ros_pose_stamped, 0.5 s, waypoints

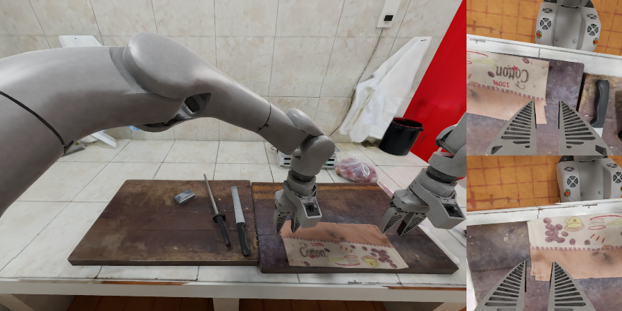R 446 -500 102, 7 1 -100, 12 99 1, 46. L 449 -147 104, 7 1 -100, -13 99 0, 45. Base. Camera 54 28 643, 84 0 -54, 0 -100 0
right_pose: {position: {x: 0.4460, y: -0.4999, z: 0.1018}, orientation: {x: 0.058, y: 0.998, z: 0.005, w: 0.032}}
right_gripper: {position: 0.0460}
left_pose: {position: {x: 0.4486, y: -0.1467, z: 0.1036}, orientation: {x: -0.064, y: 0.997, z: 0.005, w: 0.035}}
left_gripper: {position: 0.0450}
base: {forward: 0.0000, left: 0.0000, turn_left: 0.000}

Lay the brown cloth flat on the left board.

right_pose: {position: {x: 0.4461, y: -0.5057, z: 0.1008}, orientation: {x: 0.042, y: 0.998, z: 0.002, w: 0.037}}
right_gripper: {position: 0.0464}
left_pose: {position: {x: 0.4462, y: -0.1479, z: 0.1006}, orientation: {x: -0.055, y: 0.998, z: 0.004, w: 0.036}}
left_gripper: {position: 0.0459}
